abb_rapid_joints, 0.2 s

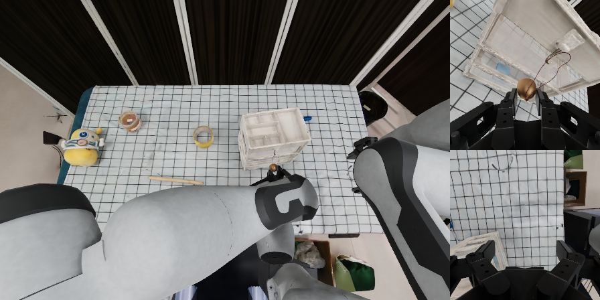R joints -5 -38 -8 -151 -6 114 35, 338 -335 319, 1 -1 -100, -100 -2 0, 85. L joints -23 8 -33 -142 106 139 126, 369 -153 160, 79 -13 -60, 34 -72 60, 26. Camera 160 10 874, 36 3 -93, 9 -100 0
T_ROB_R: MoveAbsJ [-5.0,-37.7,-8.0,-151.1,-5.8,113.9,34.8], vmax, fine, tool0;
T_ROB_R: g_MoveTo 84.9;
T_ROB_L: MoveAbsJ [-23.4,8.4,-32.8,-142.1,106.5,139.2,125.9], vmax, fine, tool0;
T_ROB_L: g_MoveTo 25.7;

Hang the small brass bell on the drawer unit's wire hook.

T_ROB_L: MoveAbsJ [-22.9,12.2,-31.8,-140.0,108.9,139.1,125.6], vmax, fine, tool0;
T_ROB_L: g_MoveTo 0.2;
